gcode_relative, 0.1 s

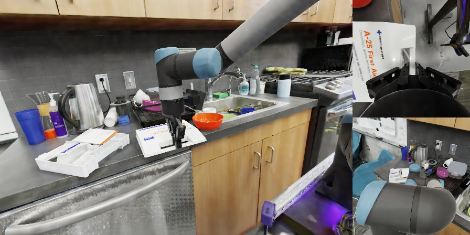R 387 318 29, -4 0 -100, -98 20 4, 18. Camera -72 584 287, 82 -49 -30, -53 -84 -9

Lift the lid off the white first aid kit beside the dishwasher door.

G91 G1 X0.0 Y-0.1 Z-1.0 A0.0 B0.0 C0.0 S0.0
